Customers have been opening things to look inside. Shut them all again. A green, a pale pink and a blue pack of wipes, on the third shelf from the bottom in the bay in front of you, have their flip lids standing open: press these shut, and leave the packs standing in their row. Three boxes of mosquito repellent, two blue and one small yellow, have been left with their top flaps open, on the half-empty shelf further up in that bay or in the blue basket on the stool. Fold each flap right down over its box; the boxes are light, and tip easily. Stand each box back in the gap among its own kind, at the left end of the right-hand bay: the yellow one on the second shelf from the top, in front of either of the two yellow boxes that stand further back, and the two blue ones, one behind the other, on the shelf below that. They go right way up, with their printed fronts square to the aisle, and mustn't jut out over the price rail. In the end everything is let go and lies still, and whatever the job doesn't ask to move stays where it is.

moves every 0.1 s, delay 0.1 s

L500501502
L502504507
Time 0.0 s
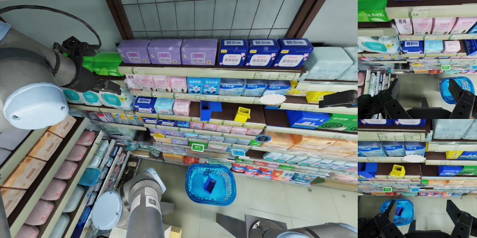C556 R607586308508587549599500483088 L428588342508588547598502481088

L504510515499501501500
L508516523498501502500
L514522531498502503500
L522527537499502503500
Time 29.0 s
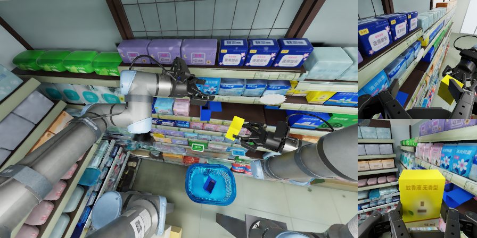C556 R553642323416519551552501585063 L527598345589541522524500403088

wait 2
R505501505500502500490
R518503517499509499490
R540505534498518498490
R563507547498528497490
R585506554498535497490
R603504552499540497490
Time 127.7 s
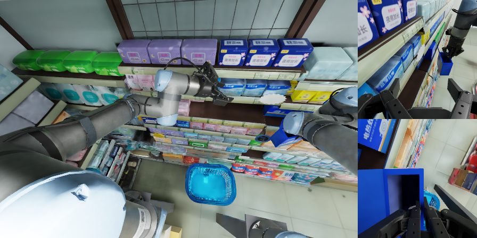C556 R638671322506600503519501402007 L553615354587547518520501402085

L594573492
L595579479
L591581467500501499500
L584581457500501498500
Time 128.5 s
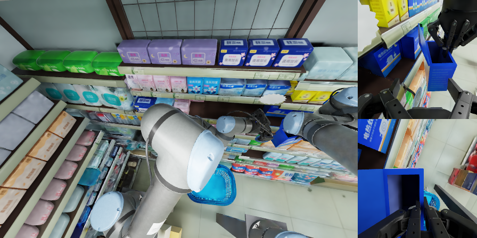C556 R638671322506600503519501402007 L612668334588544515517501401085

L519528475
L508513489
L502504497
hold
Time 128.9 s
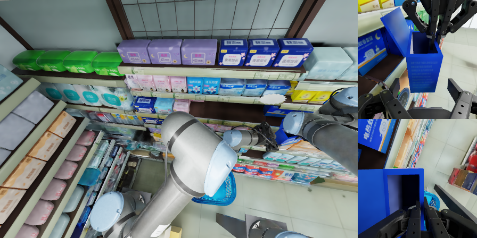C556 R638671322506600503519501402007 L618677325589543515517500401085

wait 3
L503501501
L507502501
L508503501
L508504501
L507504501
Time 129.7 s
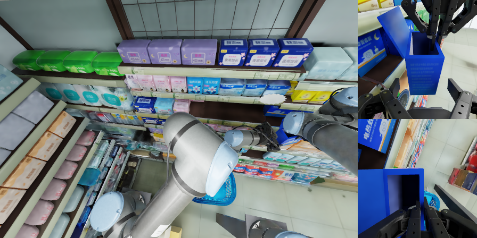C556 R638671322506600503519501402007 L620678326589542515517500401085

L507504501500499499500
L506503500
L505502501
L505502501
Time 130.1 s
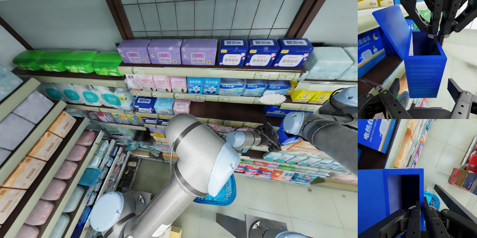C556 R638671322506600503519501402007 L623679326589542516518500402085

L504502501
L504502500
L504502500
L504502500
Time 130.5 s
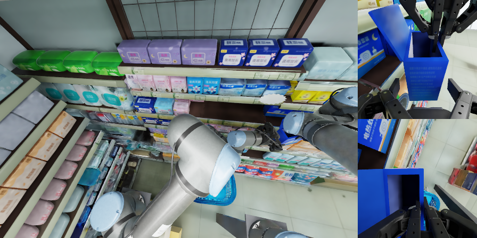C556 R638671322506600503519501402007 L624680327589542516518500402085

L503502500
L502501500
L502502500
L502502500
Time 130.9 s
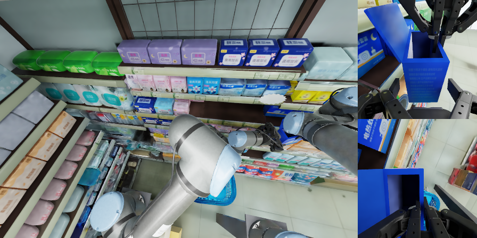C556 R638671322506600503519501402007 L625680327589542516518500402085

L503502500
L503501500
L503501500
L502502500
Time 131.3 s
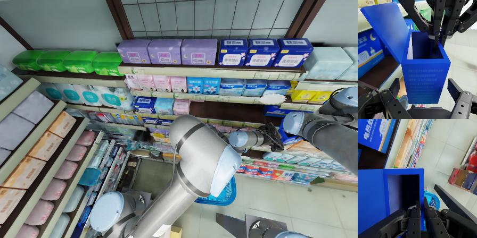C556 R638671322506600503519501402007 L626681327589542516518500402085

L502502500
L502502501
L503501501
L502501500500499500460
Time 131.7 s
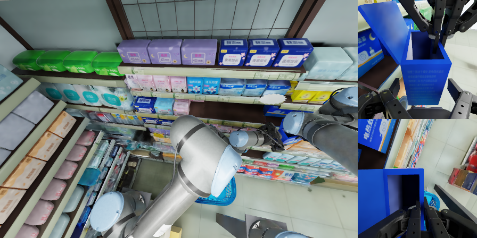C556 R638671322506600503519501402007 L627681327589542516518500402085

L501501500500499500460
L500501499500499500460
L499501500500500500460
L499501500500500500460
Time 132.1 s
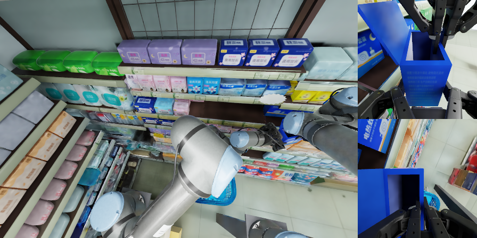C556 R638671322506600503519501402007 L628681327589541517519500402064

L499501500500500500460
L500501500500500500460
hold
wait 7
R500500500500500499518
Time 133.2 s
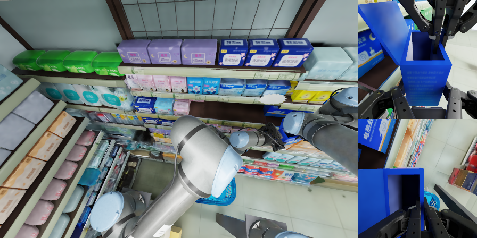C556 R638671322506600503519501402007 L627681327589541517519500402063

R500500500500500499518
R500500500500500500518
R499501499500500501507
hold
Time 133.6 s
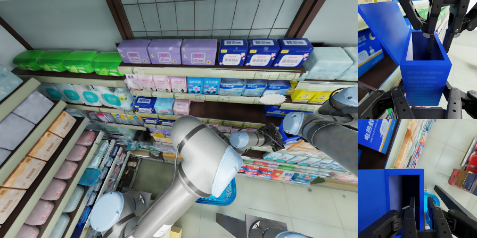C556 R638671322507600503519501402025 L627681327589541517519500402063

hold
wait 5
R497484501500500500508
R493467502500500500508
R488460504500500500522
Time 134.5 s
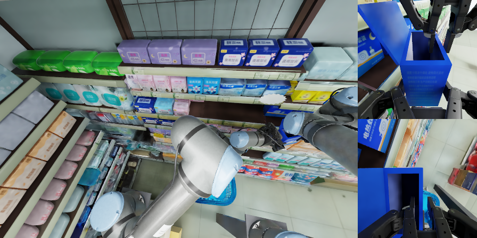C556 R637668321506600502519501402028 L627681327589541517519500402063

R485466505499501501515
R483472505499501501528
R483471505499502501515
R485476507500501501523
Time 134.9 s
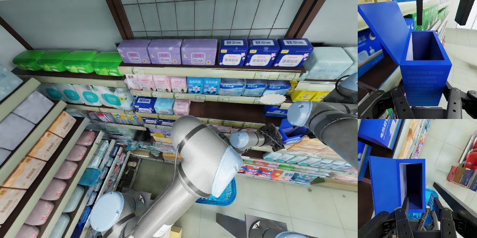C556 R632657323505600501518500402054 L627681327589541517519500402063

R488480510500501501511
R492488513500500501516
R495492515500500500507
R498497511500500500506
